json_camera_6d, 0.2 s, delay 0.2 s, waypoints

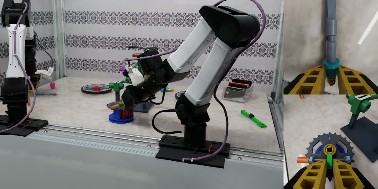R -50 26 1124, -58 38 72, 72 -17 67, 8. L -493 -13 1458, 7 96 28, 9 27 -96, 15. Camera 398, 1 -96 -27
{"right": {"position": [-0.050, 0.026, 1.124], "rotation": [-0.378, -0.910, 0.172, 0.722, -0.173, 0.670], "gripper": 0.008}, "left": {"position": [-0.493, -0.013, 1.458], "rotation": [0.994, -0.089, 0.064, 0.086, 0.273, -0.958], "gripper": 0.015}}

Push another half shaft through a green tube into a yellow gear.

{"right": {"position": [-0.050, 0.030, 1.123], "rotation": [-0.378, -0.909, 0.173, 0.722, -0.173, 0.670], "gripper": 0.000}, "left": {"position": [-0.483, -0.040, 1.450], "rotation": [0.993, -0.091, 0.074, 0.096, 0.276, -0.956], "gripper": 0.000}}
